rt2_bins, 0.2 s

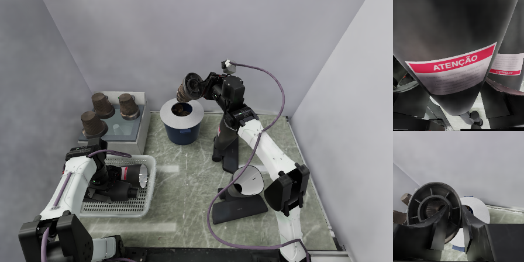R 574 32 380, 89 46 -1, 42 -82 -39, 24. L 208 361 130, -4 19 -98, 99 -9 -6, 82. Camera -60 33 867, 63 2 -78, 6 -100 2

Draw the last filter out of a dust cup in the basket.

0 128 128 128 128 128 128 255 130 128 109 128 127 127 135
